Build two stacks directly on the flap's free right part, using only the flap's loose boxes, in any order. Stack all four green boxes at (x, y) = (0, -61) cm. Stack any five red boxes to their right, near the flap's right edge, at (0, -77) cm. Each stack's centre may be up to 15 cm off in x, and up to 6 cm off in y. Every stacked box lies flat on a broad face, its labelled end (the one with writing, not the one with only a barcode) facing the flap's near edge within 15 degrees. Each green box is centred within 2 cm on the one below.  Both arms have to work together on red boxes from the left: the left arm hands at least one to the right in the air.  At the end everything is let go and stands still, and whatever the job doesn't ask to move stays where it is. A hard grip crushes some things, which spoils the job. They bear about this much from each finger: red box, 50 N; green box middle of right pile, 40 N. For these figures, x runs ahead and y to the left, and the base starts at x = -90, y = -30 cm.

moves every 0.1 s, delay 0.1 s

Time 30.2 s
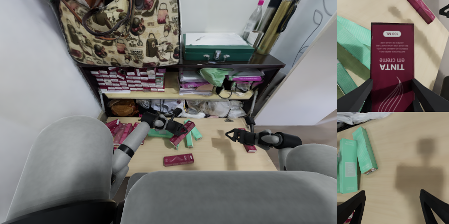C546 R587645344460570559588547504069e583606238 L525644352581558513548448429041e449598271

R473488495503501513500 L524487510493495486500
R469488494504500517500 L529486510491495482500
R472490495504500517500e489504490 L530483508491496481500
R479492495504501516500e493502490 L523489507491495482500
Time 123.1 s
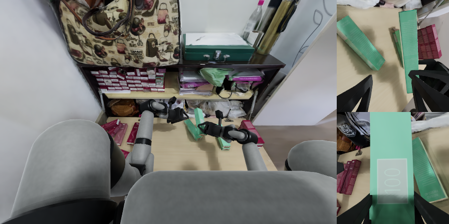C546 R547642358444553564577561516043e574609245 L522633364577559526564429471050e470602276

R508504499498501495500 L472505491505510504516
R508504498498501495500 L462508491506511505509e439481500
R506501500499500497500 L469508495503507505500e454482501
R506501500499500496500 L470508494503507505500
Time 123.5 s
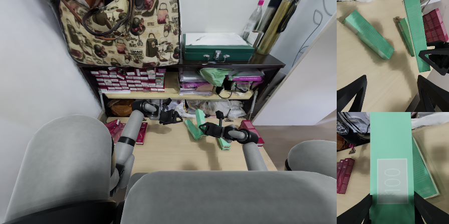C546 R549644357448557563580558514043e575609245 L512634361577561520563435458065e453598275

R508502499499501495500 L471507491504509503500
R508503498498501494500 L462509489505510505500
R505502498499500496500 L468507495504506506500
R506501499499500496500 L473505494504508505500
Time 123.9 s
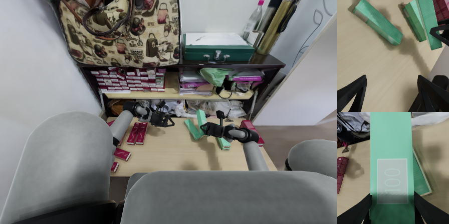C546 R551645357452562562584553512043e575609246 L498638356575565514561441448065e437589274

R506501499499500495500 L473506491505510503500
R507501499498501494500 L461509490505511505500
R506501499499500496500 L469507494503507505500
R505500500499500496500 L473506493503507504500
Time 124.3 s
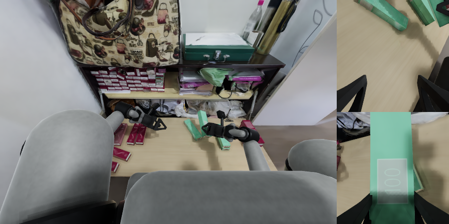C546 R554646357456566561587548510043e576609246 L488640353573568508556447436065e428582272

R506501500499500495500 L470507492504509504500
R507501500499501494500 L461510489504511506500
R504501499499500496500 L470507494503507505500
R504501498498500496500 L473506493503507504500
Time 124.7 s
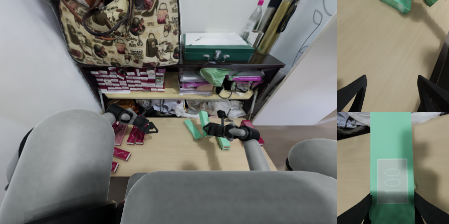C546 R556646357461569561589544509043e576608247 L478642350571570503550452428065e423576270

R505501499498500495500 L470508491504510504500
R506501499499500494500 L461511488504510505500
R504500499499500496500 L471508491503506504500
R505501499498500496500e495502502 L473508491503507504500
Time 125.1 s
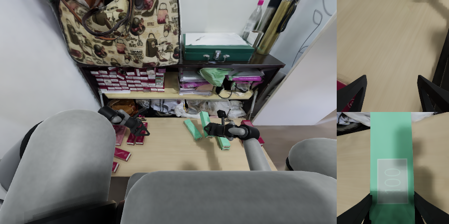C546 R558647356465572560592538507043e576608248 L466645347567574499543460419065e418571267

R506501499499500495500e494502502 L469508490504510504500
R504500500499500496500 L460510489504510506500
R502500500 L471507492502506505500
R504501499499501497500 L473507491502507504500
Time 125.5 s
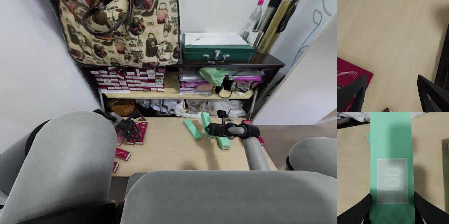C546 R560647356470576558594533507043e576608248 L456647344564577496535466412065e416568265

R507502499499501495500 L469508490504510504500
R507503498498501494500 L460510489504510505500
R503501499499500496500 L472507491502507504500
R505500500499500496500 L474507491502507504500
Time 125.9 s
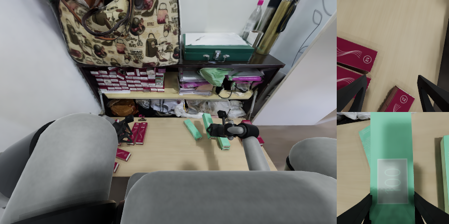C546 R563648355475578557596527505043e575608249 L443650340558581492525473407065e414566263

R507501499498500495500e495502502 L470508490504510504500
R509502499498501494500e495502502 L460510488504510506500
R503500500 L472507490502507504500
R504500500500500497500 L477506492502507503500
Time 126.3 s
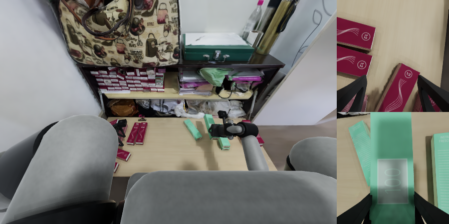C546 R565649355481581555598521503043e574609249 L433652337554584491515480403065e413566262

R505501499499500496500 L477506492503508503500
R505501499499500496500 L475507492502507504500
R505501500499500497500 L482506492501506503500
R505501499499500497500e495502502 L485504495501504502500
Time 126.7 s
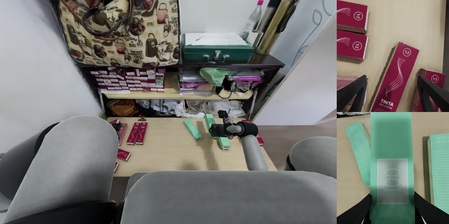C546 R566649355483582555598519503043e574609250 L424654334549587489506484401065e413566262

R504501499499500497500e494502501 L490503497501504502500
R502501499498500497500 L492504497503509504500
R505503498498501495500 L494504497505513505500
R505502499499501495500 L495502499505510504500
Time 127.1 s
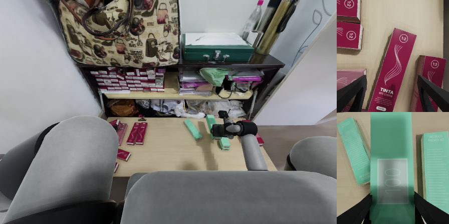C546 R569650354489584553599511502043e574609251 L419655332542590487494488401065e413566262

R505502499498501495500 L494502500506511505500
R506502498497501493500 L492503499507514506500
R507502499497501493500 L493502500507515506500
R506502500498501494500 L493502501507514506500
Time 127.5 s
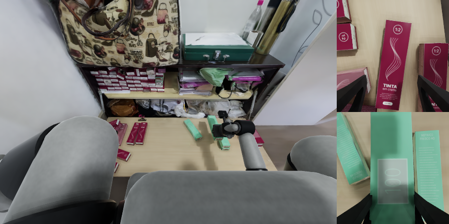C546 R572650354497586551600503501043e573609252 L417656332534593487476496403065e413566261

R504502499499500496500 L496501501505508504500
R501502499e494502500 L499500501502503502500
Re494502500 L498500501
R497501499 L497501501
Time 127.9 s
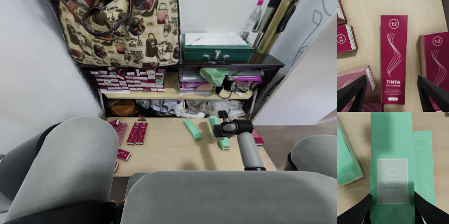C546 R574650354501586550600498500043e573609252 L417657332530595489469499405065e413566261

R498501498 L498501501
R498501498 L498500501
hold
hold
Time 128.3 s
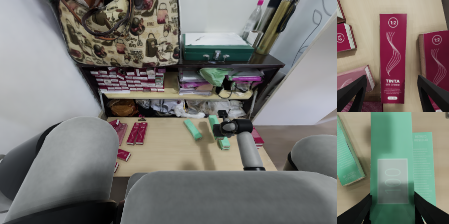C546 R573650354500586550600499501043e572609253 L416657332529595489469498405065e413566261

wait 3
R507504499
R514506499
R520507499
R522508499
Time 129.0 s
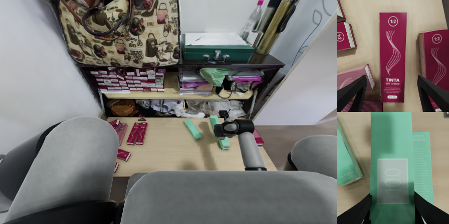C546 R576651354500586551600500500043e574608252 L416657332529595489469498405065e413566261

R520508499
R519507500499500501500
R517507500
R516508500
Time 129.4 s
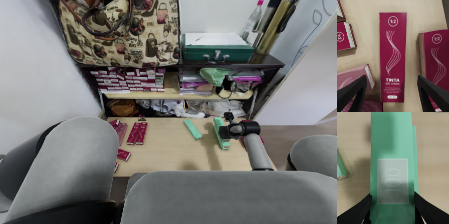C546 R583654353500587549600500500043e578607251 L416657332529595489469498405065e413566261

R513507502
R511509501
R508509502
R507510501
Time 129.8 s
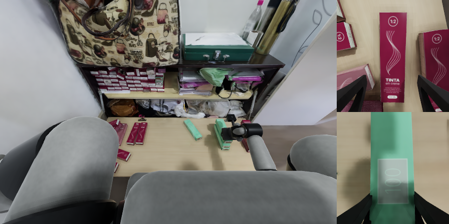C546 R587658353499587549600501500043e580606251 L416657332529595489469498405065e413566261

R505509501
R503508501
R502508501
R502507501
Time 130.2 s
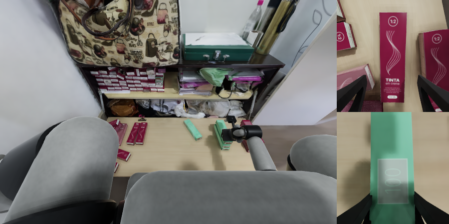C546 R588661353499587549600501500043e580606251 L416657332529595489469498405065e413566261

R501505500500500500528
R501502501500500500528
R501501501500500499517
R502501500
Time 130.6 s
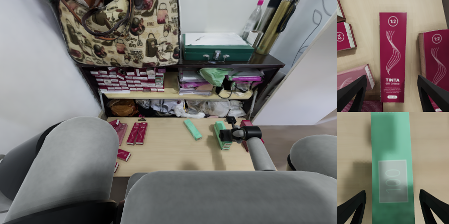C546 R588662353499587549600501500069e580606251 L416657332529595489469498405065e413566261

hold
R502502500
hold
R500489495
R499476491
R494460493501498500500
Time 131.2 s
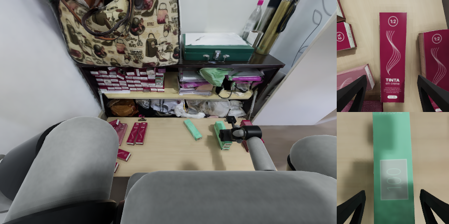C546 R588658353500587549600500500069e580606250 L416657332529595489469498405065e413566261

R488457493500496500500
R477470502500493500500
R472486510500492500500
R467492514500491501500
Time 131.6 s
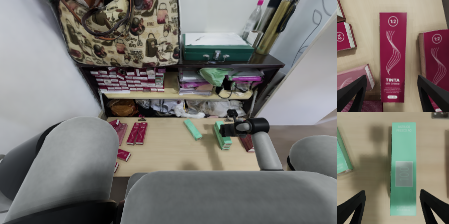C546 R579645352495587549600501509069e582605251 L416657332529595489469498405065e413566261

R482493510500495500500e507495512
R483502510500495499500e508495510
R477512511500492499500
R470515512500490500500
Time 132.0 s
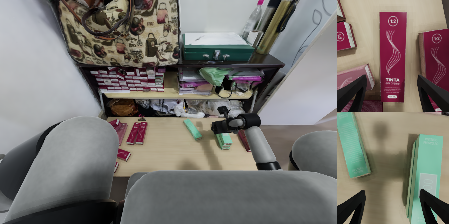C546 R568646356489587548598502519069e584604256 L416657332529595489469498405065e413566261

R484508510501494500500
R484509511501495500500
R480513511501494500500
R475514510500493501500
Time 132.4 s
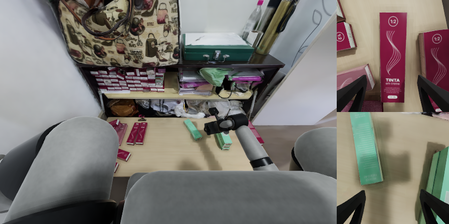C546 R559652359485587547596502528069e584602260 L416657332529595489469498405065e413566261

R483510510500494500500
R490504509501496500500
R490503507501496501500
R491505506501496500500
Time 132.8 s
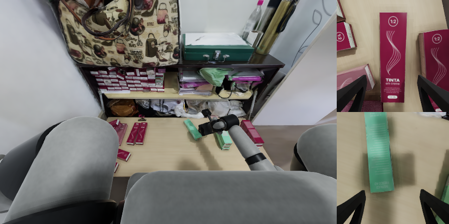C546 R555655361482587546594501534069e584601263 L416657332529595489469498405065e413566261

R491505504500497500500
R494503504500497501500
R494502505
R494502505501497500500
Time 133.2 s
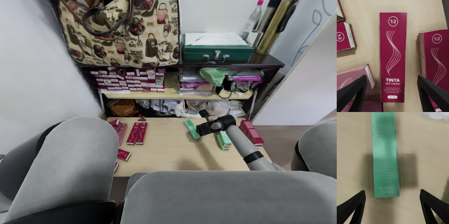C546 R551657363479587545592502538069e584600265 L416657332529595489469498405065e413566261

R494503504
R493503504500497501500
R496501503
R499499503
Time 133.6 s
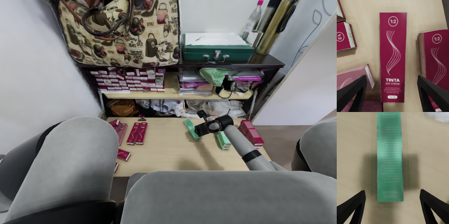C546 R549659363478587544591502541069e584599266 L416657332529595489469498405065e413566261

R500498502
R500499502
R500499502
R500499502
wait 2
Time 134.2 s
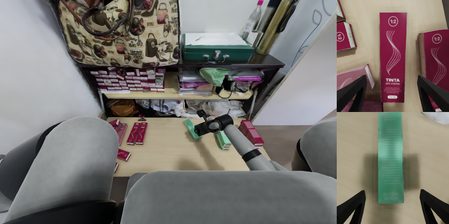C546 R549659364478587545591502542069e584599267 L416657332529595489469498405065e413566261

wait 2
R497506504
R495512507500500499500
R491515508
R489514510
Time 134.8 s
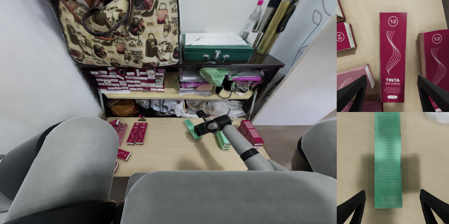C546 R548663366479587544591501541069e582599269 L416657332529595489469498405065e413566261

R491513510
R492513509
R493513508
R494512507
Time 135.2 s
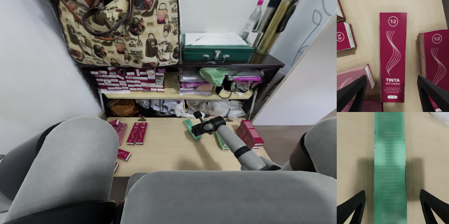C546 R546668369479587545591501541069e578599273 L416657332529595489469498405065e413566261

R493510507
R493510506
R494509505
R495509505
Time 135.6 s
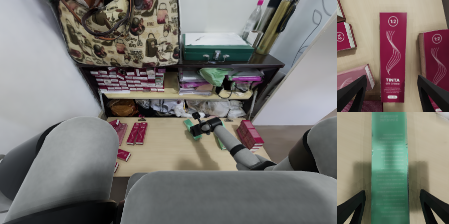C546 R545673372479587545591501541069e575598276 L416657332529595489469498405065e413566261

R495507505
R495506504
R496505504
R497505503
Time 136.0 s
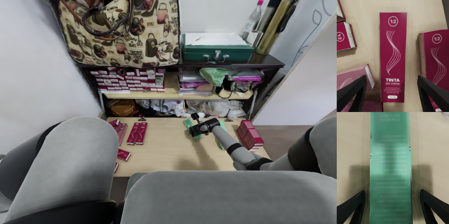C546 R544676373479587544591501542069e573598278 L416657332529595489469498405065e413566261

R497502502500500500494
R497500501500500500494
R499499501500500500489
R500500500500501500489
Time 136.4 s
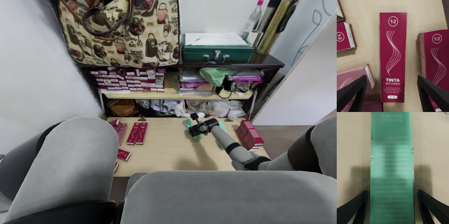C546 R543677374479587545591501542060e572597279 L416657332529595489469498405065e413566261

R500501500500501500489
R499501500500500500489
R500501499500500500489
R501501499500500499489
